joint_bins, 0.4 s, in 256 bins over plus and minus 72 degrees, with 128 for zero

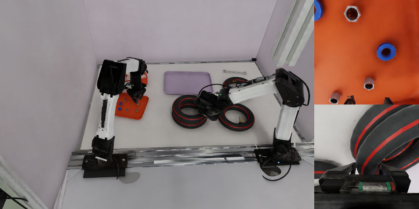R joints 65 100 62 -31 32 93, 236 -98 71, 59 5 -81, 42 84 35, 43. L joints -21 122 94 -63 0 -76, 379 257 42, -1 0 -100, 82 -58 -1, 29. Camera -560 187 939, 71 -3 -71, -4 -100 0

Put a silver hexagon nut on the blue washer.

128 128 128 128 128 128 91 128 129 127 130 128 131 80
